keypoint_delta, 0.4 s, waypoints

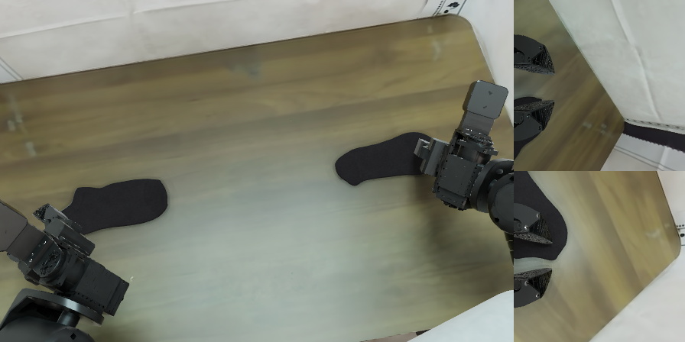R 331 859 411, 20 82 53, 94 0 -35, 33. L -350 772 239, -61 63 48, 56 -9 83, 33. Camera 880, 0 92 40, 100 0 0

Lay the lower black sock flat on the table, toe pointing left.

R507443487496496507505496504 L500500500503500504498501496
